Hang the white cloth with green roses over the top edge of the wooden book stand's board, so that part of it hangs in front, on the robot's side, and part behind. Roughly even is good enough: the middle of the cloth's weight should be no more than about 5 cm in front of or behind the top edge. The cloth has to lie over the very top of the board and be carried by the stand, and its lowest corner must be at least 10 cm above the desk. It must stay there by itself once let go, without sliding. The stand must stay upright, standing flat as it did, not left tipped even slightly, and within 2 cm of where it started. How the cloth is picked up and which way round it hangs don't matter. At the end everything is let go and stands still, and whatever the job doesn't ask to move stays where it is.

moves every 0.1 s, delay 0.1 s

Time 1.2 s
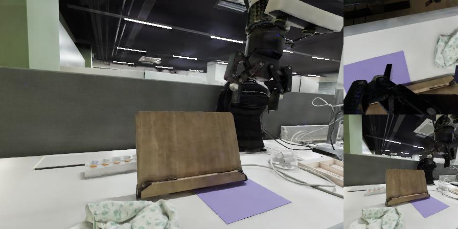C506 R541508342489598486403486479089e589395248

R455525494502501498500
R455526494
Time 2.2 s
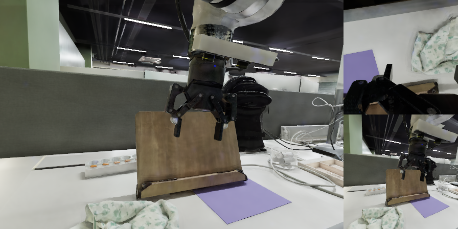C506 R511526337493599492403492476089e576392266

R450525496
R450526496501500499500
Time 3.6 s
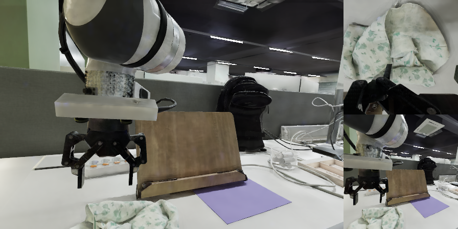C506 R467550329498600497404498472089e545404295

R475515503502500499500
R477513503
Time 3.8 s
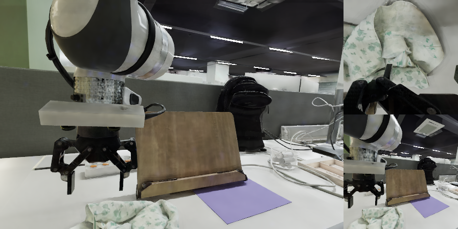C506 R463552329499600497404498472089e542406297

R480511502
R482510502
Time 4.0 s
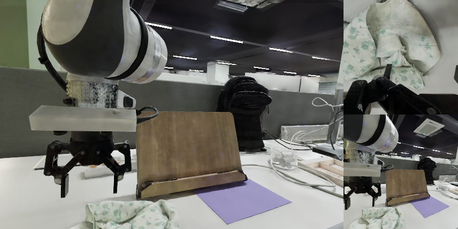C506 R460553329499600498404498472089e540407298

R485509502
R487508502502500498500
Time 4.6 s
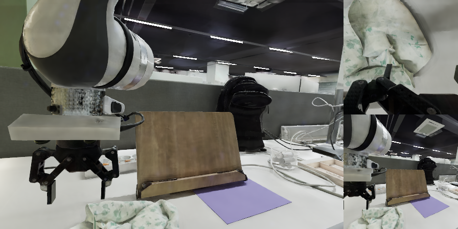C506 R455556328499600499404498471089e535410299

R497503503
R499502503
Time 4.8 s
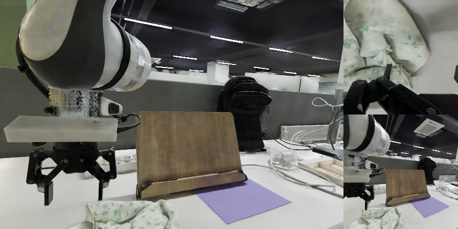C506 R454557328499600499404498471089e535411300

R500501503
R500501502
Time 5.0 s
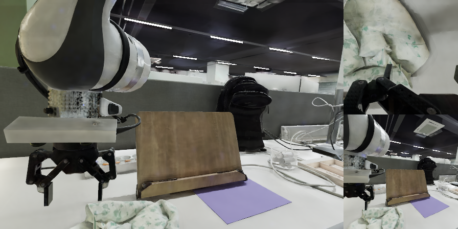C506 R454557329499600499404498471089e535411300

hold
hold
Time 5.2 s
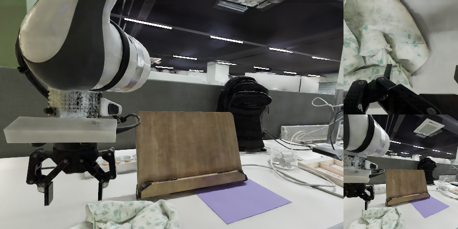C506 R454557329499600499404499471089e534411300

hold
hold
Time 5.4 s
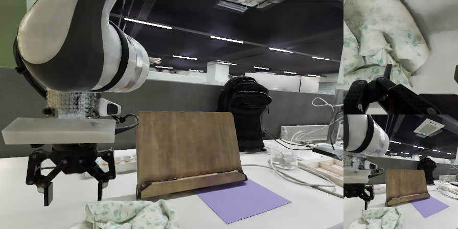C506 R454557329500600500404500472089e534412299

hold
hold
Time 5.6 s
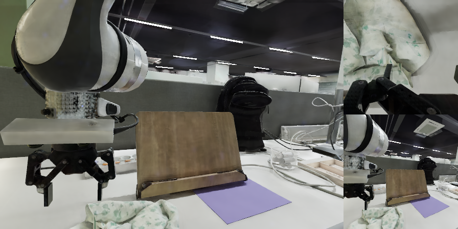C506 R454557329500600500404500472089e534412299

hold
hold
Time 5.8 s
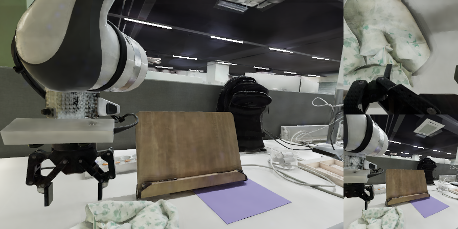C506 R454557329500600500404500472089e534412299

hold
R499512499500501500492
R498525498500501500492
R497535498500501500490
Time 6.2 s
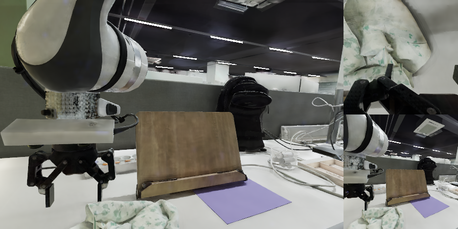C506 R455559329502600500404501472080e533413300

R494540498
R492531500
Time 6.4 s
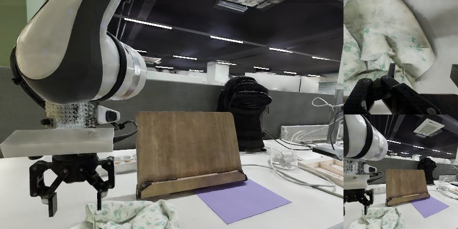C506 R455564328503600499404503472076e530415301

R492527501501500503500
R492522502501500504500
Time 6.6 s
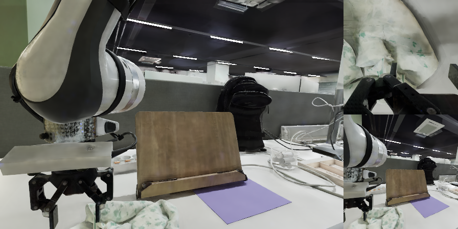C506 R455569328504600499404503472076e528418302

R493518502501500504500
R493516501501501504500
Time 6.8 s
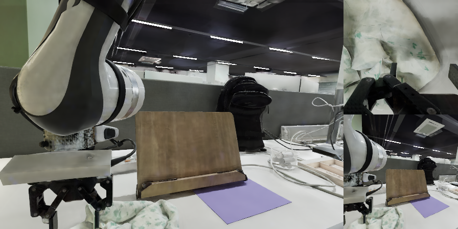C506 R455572328503600499404503472076e526420303

R494514501501501503500
R494513501501500503500
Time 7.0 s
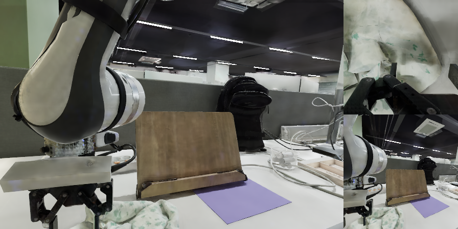C506 R455574328503600499404503473076e525421303

R494512501501500503500
R494511501500500503500
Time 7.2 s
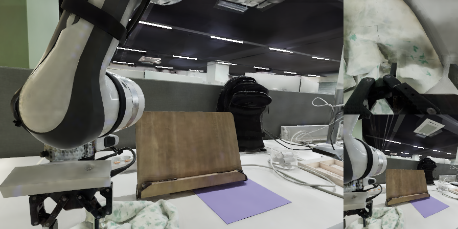C506 R455575328503600500404503473076e524422303

R494511501500500503500
R494510501500500504500
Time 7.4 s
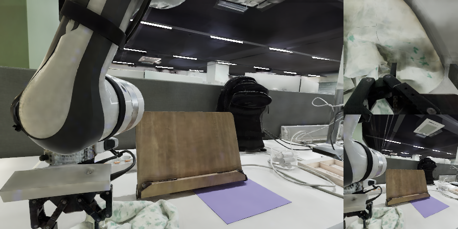C506 R455577328503600499404503473076e524423304

R494507501501500504460
R494505501501500503460
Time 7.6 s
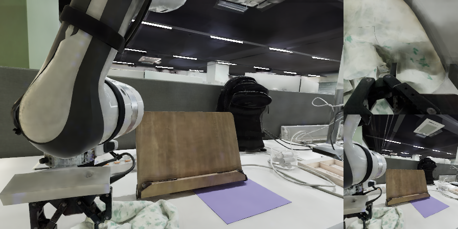C506 R455578328503600499404503473073e523424304

R495502501501500503460
R493504499500500504460
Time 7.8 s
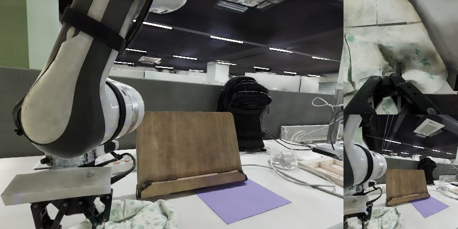C506 R454577329503600500404503473055e523424304

R497506499500500503460
R501508500500500502460
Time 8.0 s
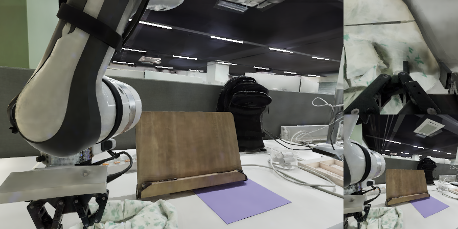C506 R452576328501600500404501472037e523424303

R506509501499501501463
R509511501499501501471
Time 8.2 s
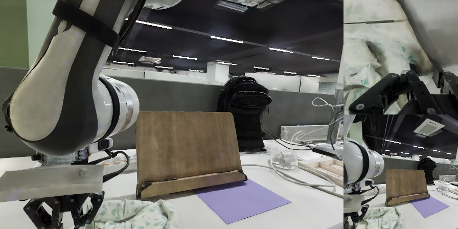C506 R451576328501600501404501472024e523424303

R511512502499501500476
R512512502499501500477
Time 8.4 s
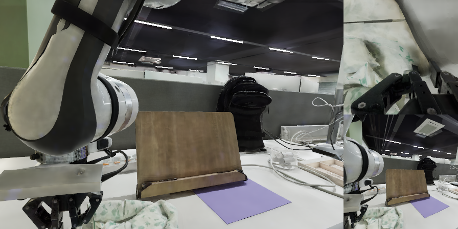C506 R450576328500600501404501472023e523424303

R512512502499501500477
R512512502499501500477
R512512502
R512512501
R512513502
R512513501
R512513501
R512513501
R512513501
R512513501
R512513501
R512513501
R512513501
R512513501
R513490501499503500490
R513468501499505500490
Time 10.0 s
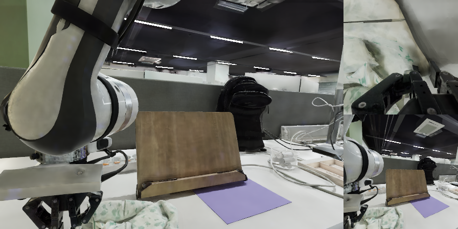C506 R450575328500600501404500472021e523423303

R514447502499507500490
R516430501498508500484
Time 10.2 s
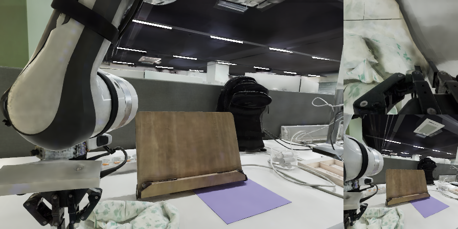C506 R450571329501600502403501475017e525421302

R518421499498512501484
R519419497498516501484
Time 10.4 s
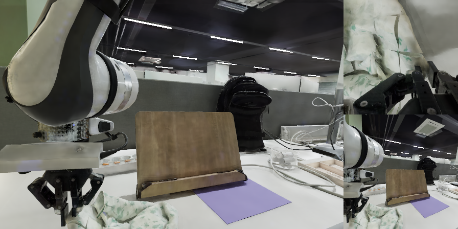C506 R450561331501600502402501479017e529415299

R522420496498518501490
R523421495498518501490
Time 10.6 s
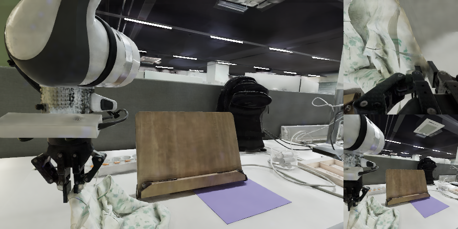C506 R452550332501600502401501488017e535409296

R524422496498518501490
R525422497498517501490
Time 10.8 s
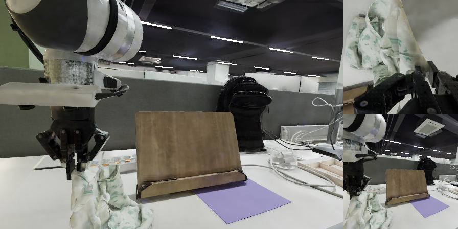C506 R453538333501600502400501497017e541404292

R529425502498518502490
R533428506498518502490
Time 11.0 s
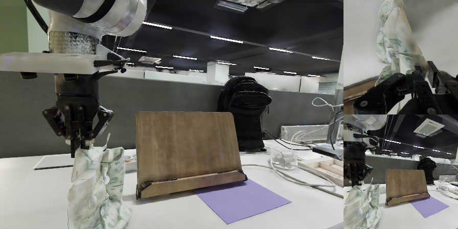C506 R455527334502600501400502505016e547400288

R541436512498519502490
R547443517499520502490
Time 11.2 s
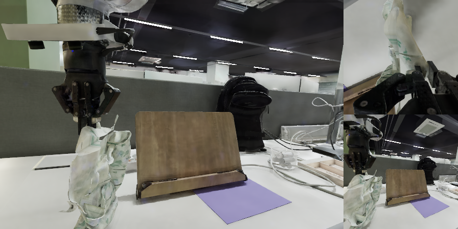C506 R459516337502600501401501515016e553397285

R549456519499521502490
R548467518499523502490
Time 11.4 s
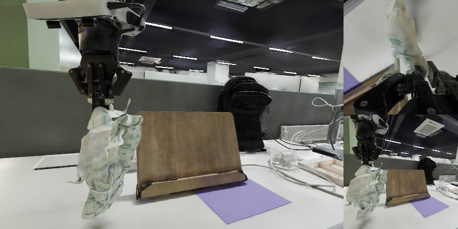C506 R466508341502600502403501525016e558395282

R536481510498518502490
R535488510498517502490
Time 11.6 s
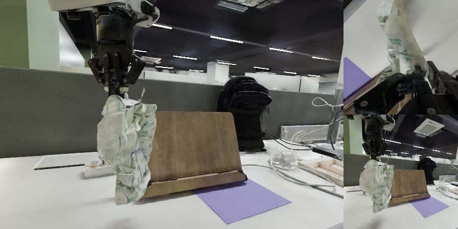C506 R472503345502600502406501535016e562394280

R536491511498518502490
R532493510498516502490
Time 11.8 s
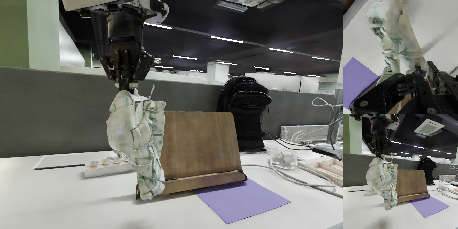C506 R476502348502600502410501543016e564393279

R536493513498516502490
R538493515498517503490
